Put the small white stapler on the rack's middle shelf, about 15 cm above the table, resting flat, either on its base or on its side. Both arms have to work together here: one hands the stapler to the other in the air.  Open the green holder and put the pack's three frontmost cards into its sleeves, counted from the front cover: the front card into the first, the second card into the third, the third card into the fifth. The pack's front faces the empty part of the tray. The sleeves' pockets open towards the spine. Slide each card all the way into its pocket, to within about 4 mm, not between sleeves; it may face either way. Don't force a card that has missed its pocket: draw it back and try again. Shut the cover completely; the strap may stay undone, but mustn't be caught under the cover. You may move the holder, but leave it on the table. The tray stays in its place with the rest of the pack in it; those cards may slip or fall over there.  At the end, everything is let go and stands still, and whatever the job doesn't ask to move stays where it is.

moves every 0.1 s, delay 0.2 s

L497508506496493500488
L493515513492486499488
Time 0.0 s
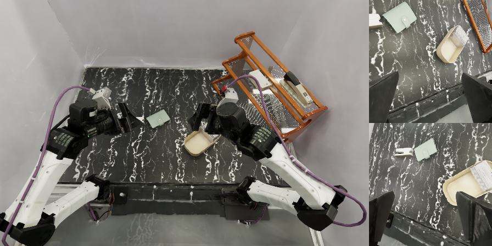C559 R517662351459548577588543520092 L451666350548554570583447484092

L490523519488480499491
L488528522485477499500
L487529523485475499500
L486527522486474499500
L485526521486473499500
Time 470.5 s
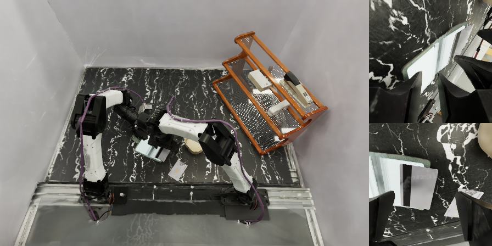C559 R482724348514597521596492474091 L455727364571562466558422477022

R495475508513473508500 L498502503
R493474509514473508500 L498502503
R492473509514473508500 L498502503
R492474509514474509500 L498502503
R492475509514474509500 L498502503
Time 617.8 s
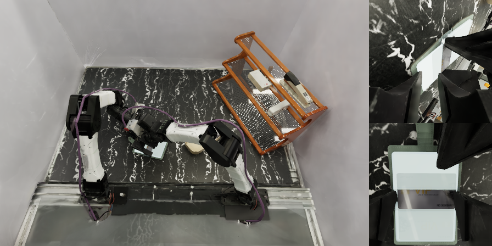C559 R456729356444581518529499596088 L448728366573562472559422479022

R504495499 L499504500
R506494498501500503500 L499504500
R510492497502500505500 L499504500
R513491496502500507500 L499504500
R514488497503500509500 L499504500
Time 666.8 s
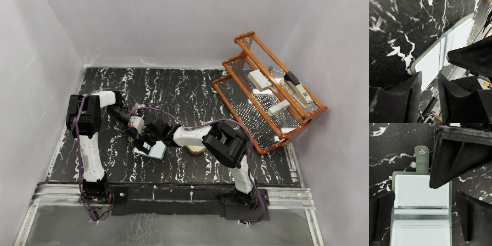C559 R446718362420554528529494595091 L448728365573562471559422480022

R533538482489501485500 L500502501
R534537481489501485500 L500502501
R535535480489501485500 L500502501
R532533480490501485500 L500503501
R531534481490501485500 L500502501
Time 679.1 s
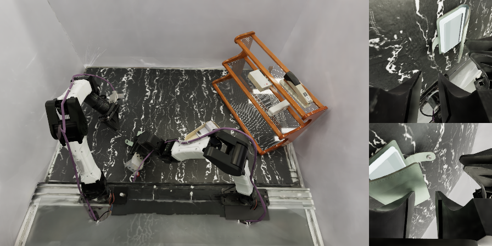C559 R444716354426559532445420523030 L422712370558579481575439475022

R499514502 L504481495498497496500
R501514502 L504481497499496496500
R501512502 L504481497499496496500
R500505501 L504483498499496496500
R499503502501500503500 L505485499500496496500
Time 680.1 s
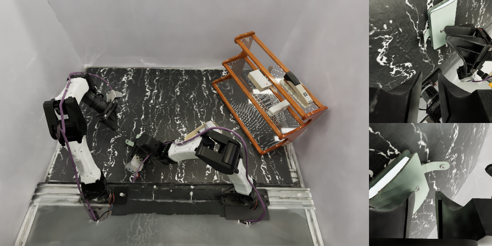C559 R443724355428562532443421524030 L423707368562576480573435478022

R500499501501499503500
R500499501501499503500 L499503500
L499503500
L499503500
L499503500
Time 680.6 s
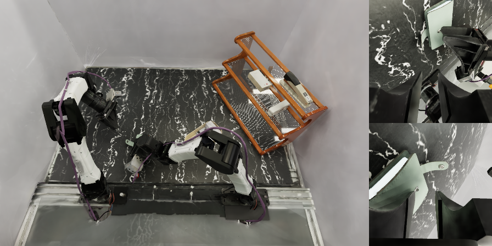C559 R443724355427560532445420523030 L423707368562576481573435478022

L500503500
L500503500
L499503500
L499503500
L500503500
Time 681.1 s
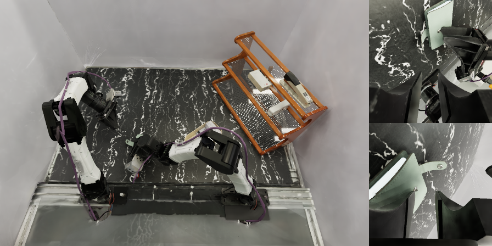C559 R443723355426559532446419523030 L423707368562576481573435478022

R501491499 L499503500
R503482499 L500502500
R506472498 L500502499
R508461498 L500502499
R518447495 L500502499
R527438493
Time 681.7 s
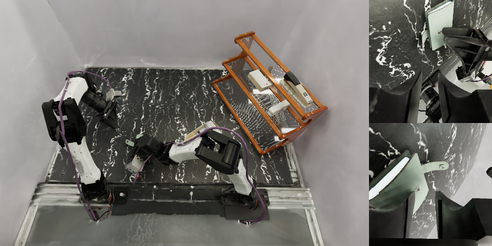C559 R445721354427561531444420523030 L423707368562576481573435478022

R535438491
R541443490
R543451490
R545457489498501496500
R534474491498501495500
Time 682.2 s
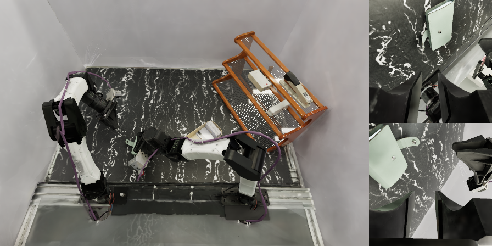C559 R453699352424556532448417521030 L423707368562576481573435478022

R523488494498501495500
R513502496498500495500
R509508498498500495500
R508505498498500496500
R506502499
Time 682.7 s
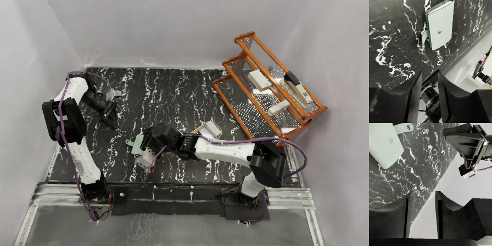C559 R460692349425557532447418522030 L423707368562576481573435478022

R504499500
R502496500
R500493500
R499492500
R499493500
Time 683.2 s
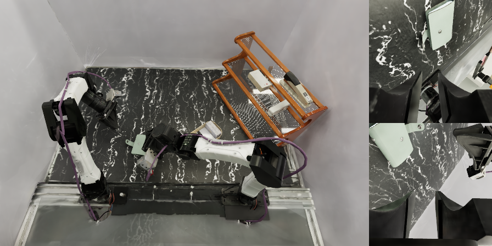C559 R462694349427561531444421523030 L423707368562576481573435478022

R498495501
R498497501
R498498501
R498498501
R498498501
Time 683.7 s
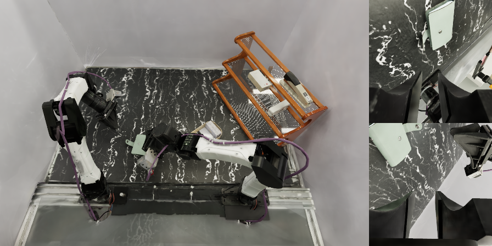C559 R462693349427560531444420523030 L423707368562576481573435478022

R498498501
R498498501
R498498501
R498498501
R498498501
R498498501
R498498501
R498498501
R498498501
R498499500
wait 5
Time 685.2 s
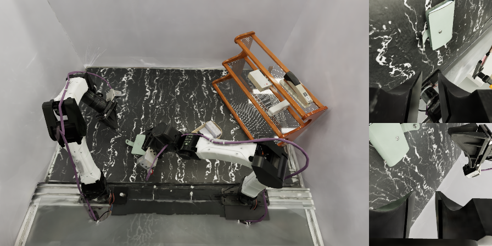C559 R462692349426559532445420523030 L423707368562576481573435478022

hold
hold
hold
hold
hold
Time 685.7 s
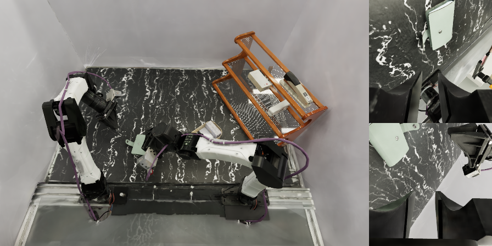C559 R462692349426559532445419523030 L423707368562576481573435478022

done
